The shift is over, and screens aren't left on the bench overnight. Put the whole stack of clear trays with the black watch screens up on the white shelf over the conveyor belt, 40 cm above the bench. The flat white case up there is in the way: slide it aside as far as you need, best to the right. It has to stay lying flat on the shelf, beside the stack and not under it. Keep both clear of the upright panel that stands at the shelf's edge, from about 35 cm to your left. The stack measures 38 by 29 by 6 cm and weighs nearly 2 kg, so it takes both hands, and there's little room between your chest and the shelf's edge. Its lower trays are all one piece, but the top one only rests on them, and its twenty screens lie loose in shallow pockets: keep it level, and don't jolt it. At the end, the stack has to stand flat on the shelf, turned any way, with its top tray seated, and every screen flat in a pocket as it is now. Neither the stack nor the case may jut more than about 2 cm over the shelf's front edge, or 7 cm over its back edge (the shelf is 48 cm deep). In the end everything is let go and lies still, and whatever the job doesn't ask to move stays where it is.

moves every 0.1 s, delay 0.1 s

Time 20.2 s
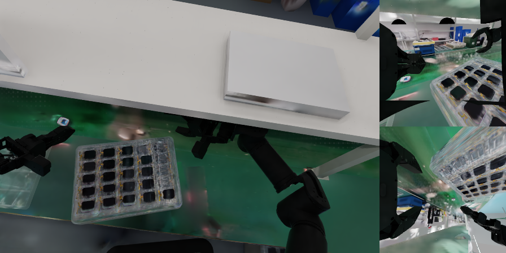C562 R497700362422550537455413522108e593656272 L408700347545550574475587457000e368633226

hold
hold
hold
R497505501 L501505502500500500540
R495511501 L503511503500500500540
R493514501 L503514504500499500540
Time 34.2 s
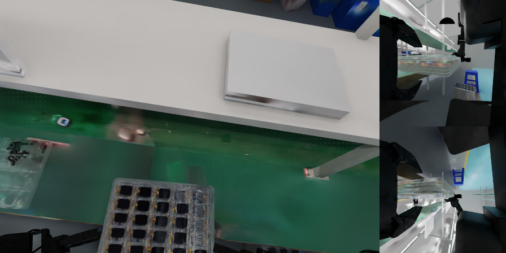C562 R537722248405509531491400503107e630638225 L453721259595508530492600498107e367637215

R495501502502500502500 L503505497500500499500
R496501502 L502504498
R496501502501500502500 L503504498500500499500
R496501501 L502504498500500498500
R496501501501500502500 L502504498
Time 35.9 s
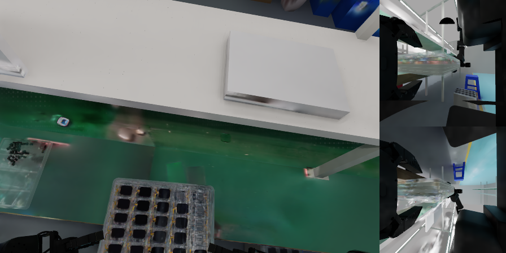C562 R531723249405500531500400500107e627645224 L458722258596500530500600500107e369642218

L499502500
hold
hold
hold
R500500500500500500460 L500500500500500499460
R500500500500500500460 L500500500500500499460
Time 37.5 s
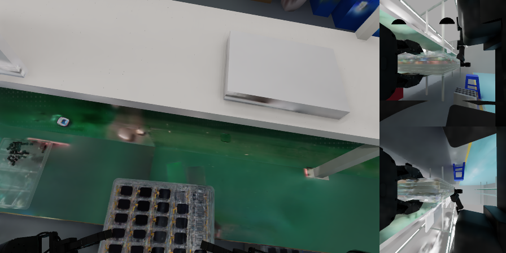C562 R532723249405501531500400500058e627645225 L457722257595500530500600499058e368642217

R500489503 L501489504
R500486505 L501487506
R500485507 L501485508
R500484509 L501484509
R501483509 L501483510
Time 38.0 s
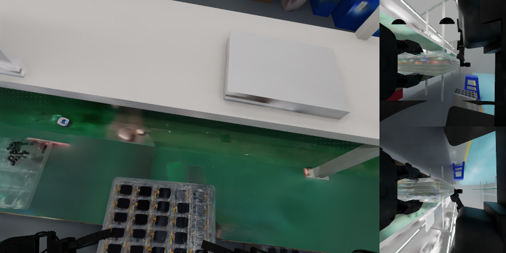C562 R532718249405501531500400501058e628641225 L457718258595501530500600498058e367638216

R500484508 L501485509
R500490506 L501490507
R500495504 L500495505
R500497503 L500497504
R500497503 L500497504
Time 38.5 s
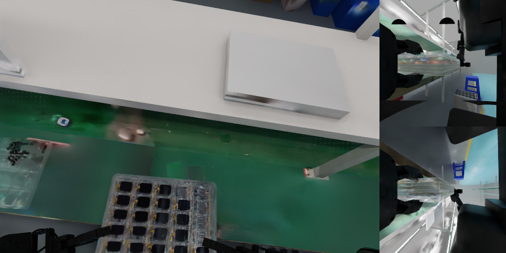C562 R532714251405501531500400501058e630638226 L458714260595501530500600499058e367636215

R500497503 L500497504
R500497503 L500497504
R500498502 L500498503
R500498501 L500498501
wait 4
R500494503 L501494504
R501489505 L502489506
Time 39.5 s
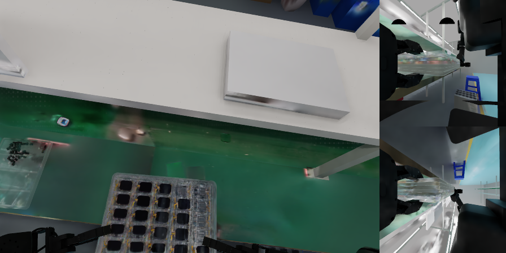C562 R532713252405500531500400500058e630637226 L458713260595500530500600499058e367636214

R502487507 L503487508
R502487507 L503487508
R502487506 L502487507
R501487506 L502487507
R501487506 L502487507
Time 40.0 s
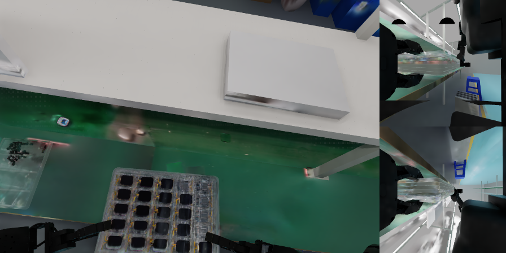C562 R533707255405500531500400500058e631631227 L459707264595500530500600500058e366633213

R502486507 L502486508
R502486507 L502486508
R502487507 L502487507
R501488506 L502488507
R502487506 L502487507
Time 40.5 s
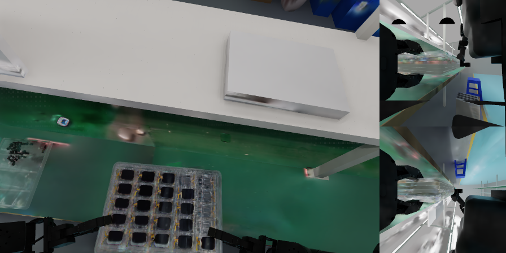C562 R534701258405500531500400500058e632625227 L460700267595500530500600500058e366631212

R502487507 L503487508
R502487507 L503486508
R501487507 L502487508
R501487507 L502487508
R502487507 L502487507
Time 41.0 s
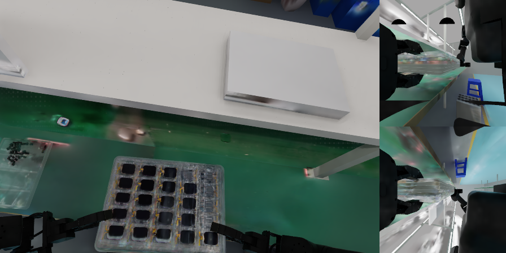C562 R536694262405500531500400500058e632619228 L461694271595500530500600500058e365629211

R502487506 L502487507
R502486506 L502486507
R501486506 L502486507
R501486506 L502486507
R502487506 L502486507
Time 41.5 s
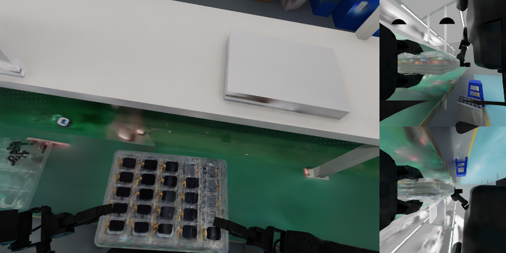C562 R537688265405500531500400500058e632613228 L462688274595500530500600499058e365627210

R502486505 L502486506
R501486505 L502486506
R501486505 L502486506
R501485505 L502485506
R501485504 L501485505
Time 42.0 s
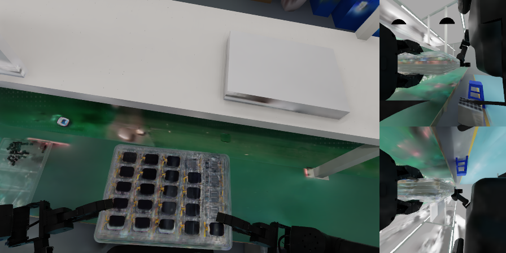C562 R538681268405500531500400500058e631607227 L463681276595500530500600499058e365625209

R500485504 L501485504
R500486503 L501485504
R501486503 L502485504
R501485503 L501485504
R500485503 L501485504
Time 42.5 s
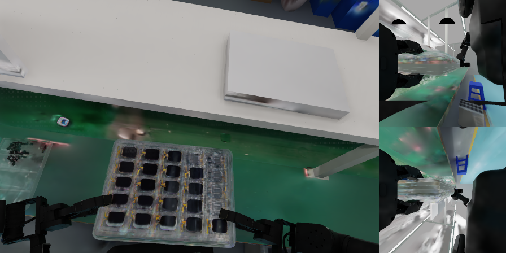C562 R538674269405500531500400500058e630600226 L464674278595500530500600499058e365623208

R500485503 L501485504
R500485502 L501485503
R500485502 L501485502
R500485501 L500485502
R499485501 L500485502
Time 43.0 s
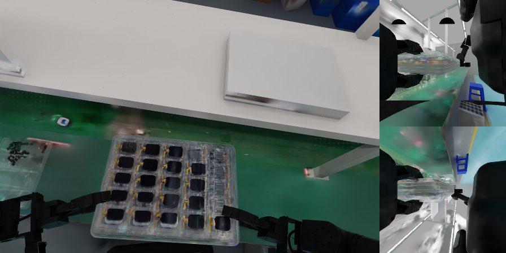C562 R539667270405500531500400500058e629593225 L464667279595500530500600499058e365621206

R499485501 L500485502
R500485501 L500485502
R500485500 L501485501
R499485500 L500484501
R499484500 L500484501
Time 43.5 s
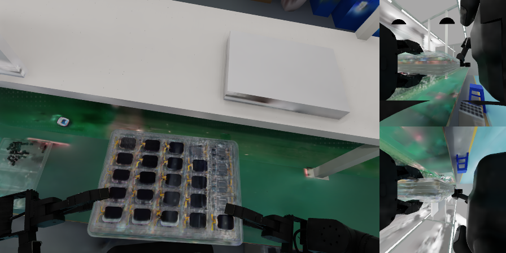C562 R539660271405500531500400500058e626586222 L464659279595500530500600499058e365619204

R499484500 L500484501
R499485500 L500485501
R499486500 L500485501
R499485500 L500485501
R499485500 L500485501
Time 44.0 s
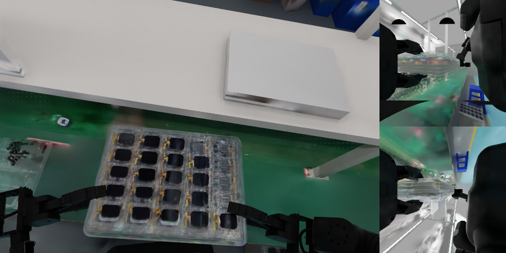C562 R539652271405500531500400500058e623580219 L464652279595500530500600500058e366617201

R499485500 L500485501
R499485500 L500485501
R499485500 L500485501
R499485500 L500485501
R500485500 L500484501
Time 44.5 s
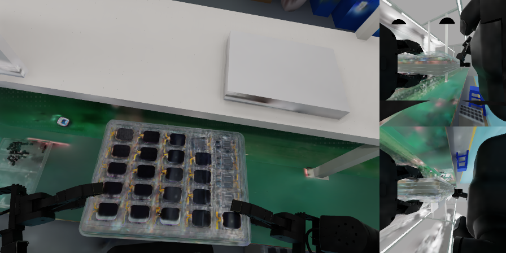C562 R539645271405500531500400500058e619573216 L464645279595500530500600500058e366616200

R500484500 L500484501
R499485500 L500485501
R499485501 L500485501
R499485501 L500485501
R499485500 L500485501
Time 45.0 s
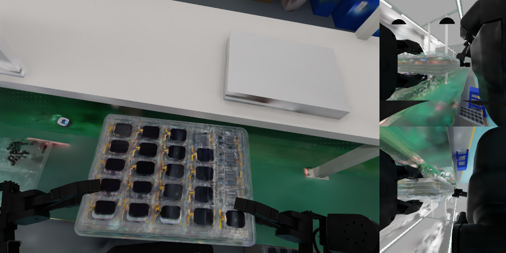C562 R539637271405500531500400500058e615568212 L464637279595500530500600500058e366614198

R499485500 L500485500
R499485500 L500485500
R499485500 L500485501
R500485500 L500485501
R499484500 L500484501
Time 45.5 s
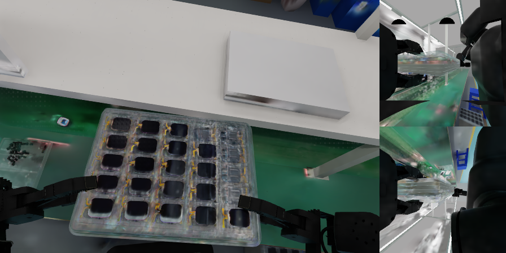C562 R539630271405500531500400500058e610564208 L464630279595500530500600500058e366613197

R499484501 L500484501
R499485501 L500485501
R500485501 L500485501
R500485501 L500485501
R499485503 L500485503
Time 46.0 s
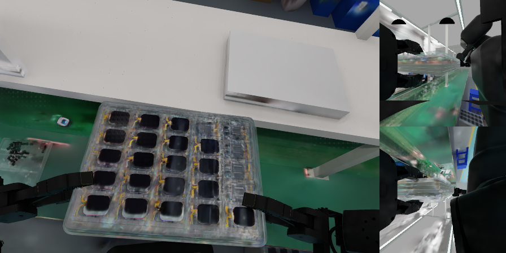C562 R539623271405500531500400500058e606560204 L464623280595500530500600500058e367612197

R499485505 L500485504
R499486507 L500486506
R500486509e500501496 L500487507
R500487510e501501499 L500488509
R499488512 L500489511
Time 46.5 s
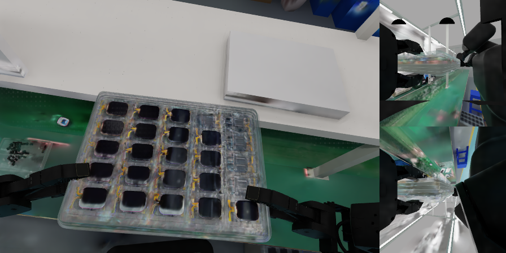C562 R538616273405500531500400500058e603559203 L464616283595500530500600500058e366613199

R499490513 L499490512
R499490514 L499491512
R499490514 L500491512
R499490514 L500491512
R499491514 L500492512
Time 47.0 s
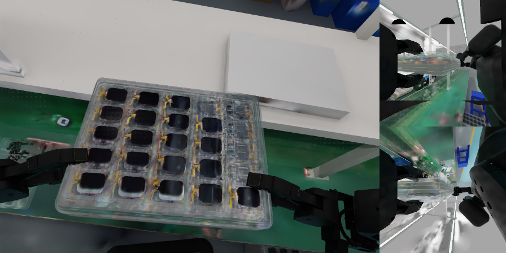C562 R538612279405500531500400500058e603558205 L463611288595500530500600500058e365615205

R499491514 L499492512
R499491514 L499491512
R498491514e503501507 L499491512
R498492515e504502507 L498492513
R496493515 L497493513
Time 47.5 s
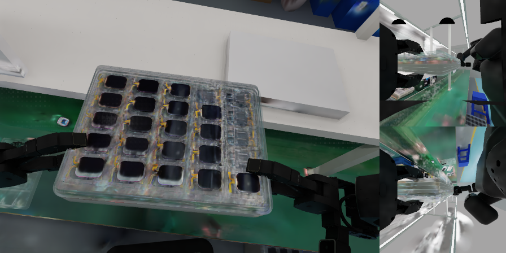C562 R537608284405500531500400500058e602557210 L463608294595501530499600500058e365618211

R495493516 L495494512
R494495515 L494496512
R493496515 L493497512
R492498515 L492498512
R491498515 L491498512
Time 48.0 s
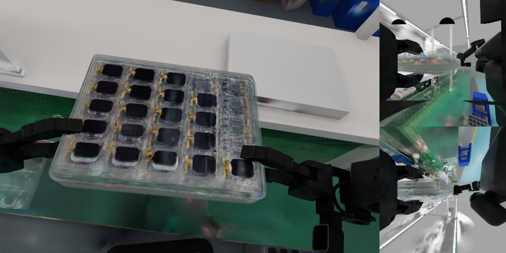C562 R534606291405500531500400501058e602556215 L459606300595501530500600500058e365621218

R491498515 L492499512
R492498515 L492499512
R492498514 L492499511
R492498514 L492499511
R491498515e504503511 L492499512
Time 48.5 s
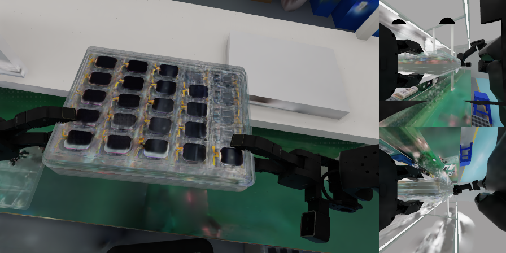C562 R529607296405500531500400501058e602556221 L455606306595501530499600500058e366624223

R491498516e504504511 L491499512
R491498515 L492499511
R492498514 L492499511
R492498515 L492499511
R492498515 L492499511
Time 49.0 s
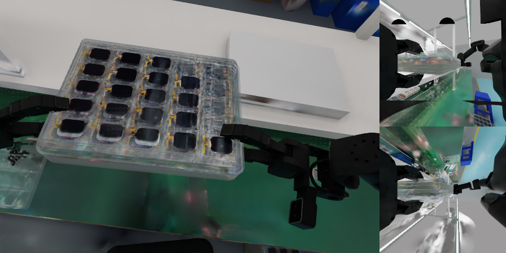C562 R525607302405500531500400501058e602556227 L450607312595501530499600500058e368626229

R492498516 L492499511
R492498516 L492499512
R492497515 L492498511
R492498515 L492499511
R492498516 L492499511
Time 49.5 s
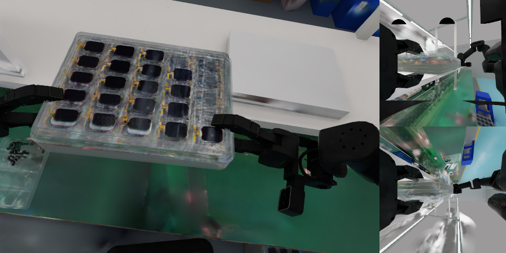C562 R520607308405500531500400501058e600557233 L446607318595501530499600500058e370628235

R493499516 L493501512
R493500516e502505512 L494501512
R494502516e504507512 L494503512
R495503516 L495504512
R496504516 L496505511
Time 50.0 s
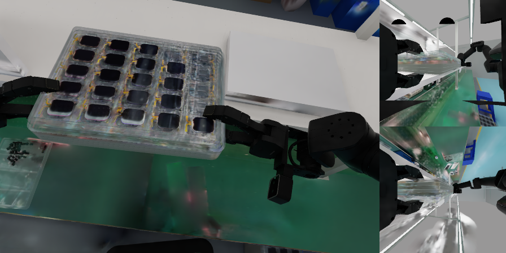C562 R517609314405500531500400501058e600559239 L442608324595501530499600500058e373630242

R497505516 L497506511
R498506515 L498507511
R499507515 L499508510
R500503510 L500504506
R500503510 L500504505
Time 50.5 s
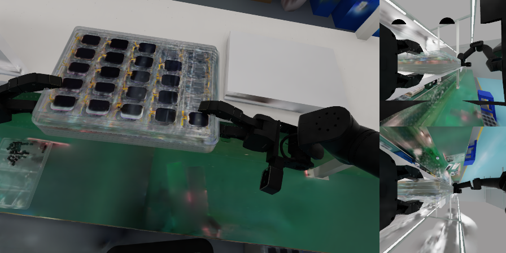C562 R515613319405500531500400501058e600561246 L441613329595501530499600499058e376632248

R500504511 L500505506
R500505511 L501506507
R500505511 L501506507
R500504510 L501506506
R501503509 L501504504
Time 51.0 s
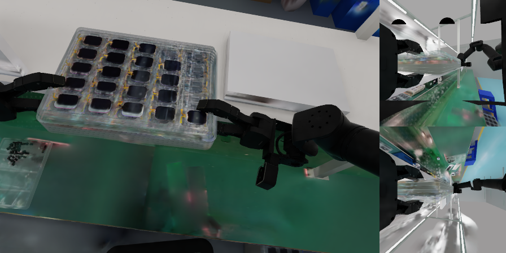C562 R515616322405500531500400501058e600563250 L440616333595501530499600499058e379633251

R501503507 L501504503e507509507
R500503507 L501504502e507510506
R500503507 L501505502
R500502506 L501504502
R501502506e505505502 L501503501
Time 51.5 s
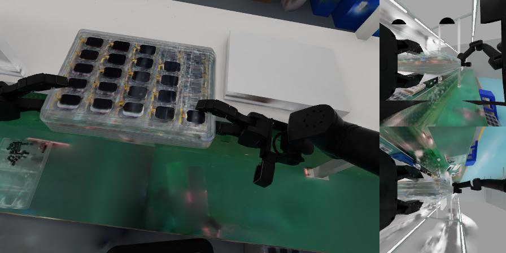C562 R514619324405500531500400501058e600565252 L440619334595501530499600499058e381636253

R501501505e505505501 L501503500
R501501504 L501503500
R501501504 L501503499
R500501504 L501503499
R500502504 L501503499
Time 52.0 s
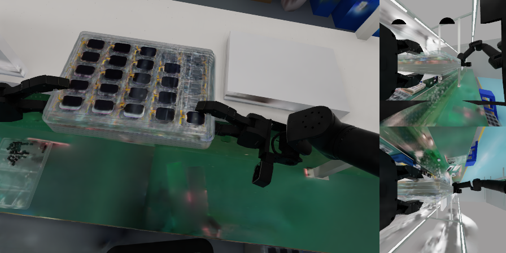C562 R515621324405500531500400501058e601567253 L440621335595501530499600499058e382637254

R500502504 L501503499e505508503
R501502504 L501503499e505509503
R501502504 L501503499
R501501504 L501503499
R501502504 L501503499
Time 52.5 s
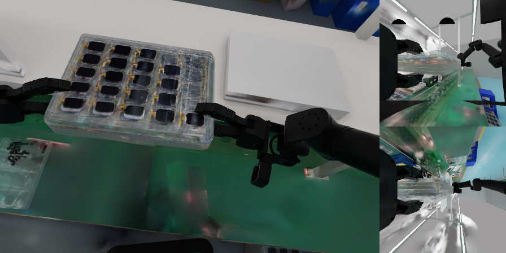C562 R514623325405500531500400501058e601568254 L440623335595501530499600499058e383639255

R501501504 L501503500
R501500504 L501502500
R501500504
R501500504
R501500503
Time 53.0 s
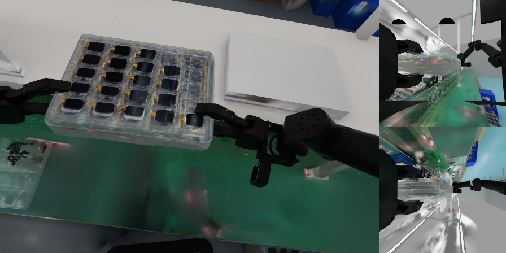C562 R514624325405500530500400500058e601568255 L440624335595501530499600500058e383640255

R501500503
R501500503
R501500503
R501500504
R501500503
R501500503
R501500503
R501500503
R501500503
R501500503500501499531 L502500499500501499531
R501500503500501499531 L502500499500501499531
R502500503500501500527 L501500500500500500527
R502504501500500499513 L498504501499499502512
R502504501 L499503500
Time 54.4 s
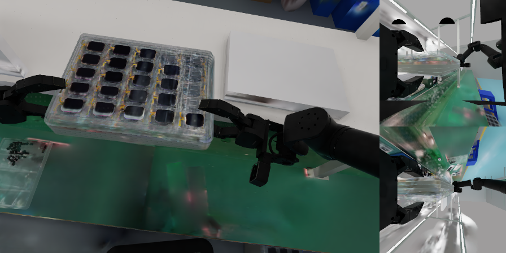C562 R514623325405499531501400499086e601568255 L441623334596499530501600500086e383640255

R501503501 L500503500
R501502500 L500503500
L499502501
hold
R499501495 L500500495
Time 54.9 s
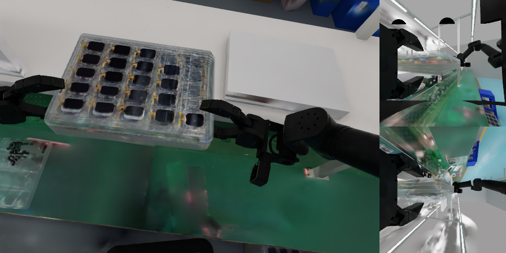C562 R514623325405500531500400500089e602568255 L440624335595500530500600500088e383640254

R498501489 L501499488
R497500486 L500501485
R497499486 L500501485
R497499486 L501501485
R497499486 L501501486
